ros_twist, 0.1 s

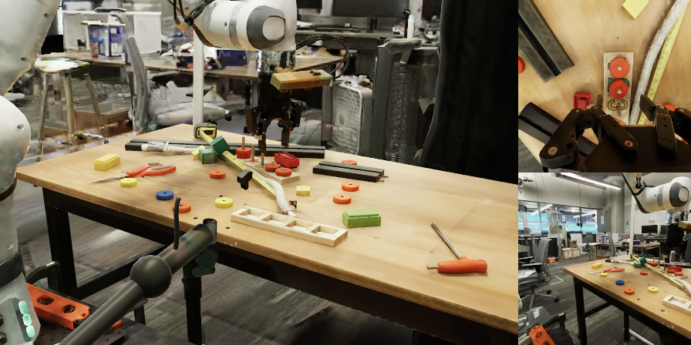R 686 -64 71, 0 -1 -100, -93 36 0, 56. Camera -446 -809 437, 78 54 -30, 57 -82 0

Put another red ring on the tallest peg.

twist: {linear: {x: 0.000, y: 0.002, z: -0.004}, angular: {x: 0.00, y: 0.00, z: 0.00}}
gripper: {position: 0.055}
